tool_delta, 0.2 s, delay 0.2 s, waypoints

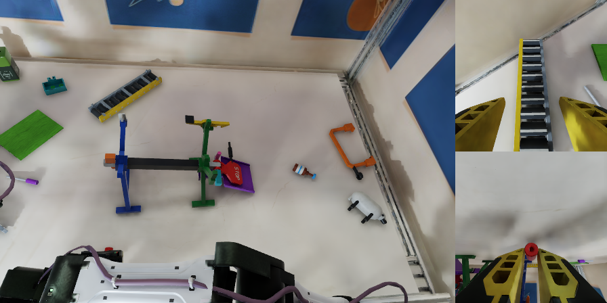R -173 675 147, -5 87 50, -100 -1 -8, 16. L -483 655 223, -60 71 38, 53 0 85, 78. Camera 699, 10 84 54, 99 -12 0

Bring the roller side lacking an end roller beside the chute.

R502498501502501499484 L501500500500501500501
